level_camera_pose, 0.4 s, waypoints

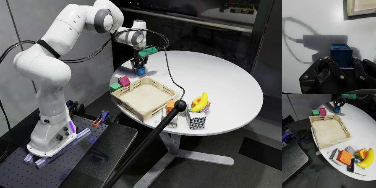R -14 785 1420, -1 100 2, -81 0 -59, 48. Camera 829, 0 57 82, 100 0 0
R497696605499600502419500441048

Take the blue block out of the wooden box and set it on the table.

R496699605500600500418500443008
